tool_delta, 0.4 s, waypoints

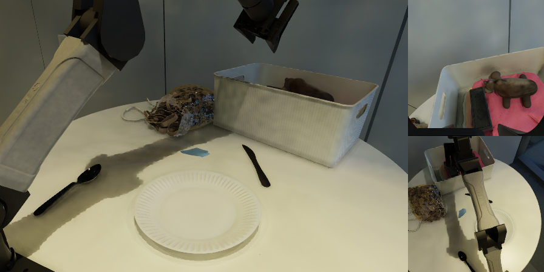R 148 87 720, 52 47 71, 71 22 -66, 63. Camera 342, 2 43 90, 100 -4 0

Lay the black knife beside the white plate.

R461530440483471573499
